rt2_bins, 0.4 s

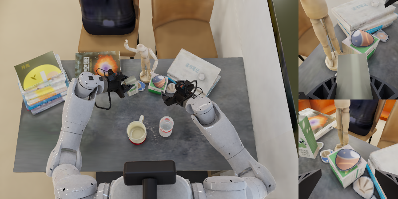R 482 -93 146, 66 48 -58, 59 -81 0, 80. L 518 95 138, 33 -67 -67, -90 -44 -1, 35. Camera 13 -9 1305, 34 1 -94, -1 -100 -2

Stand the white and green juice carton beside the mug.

0 128 128 128 128 128 128 26 112 133 127 127 128 134 255
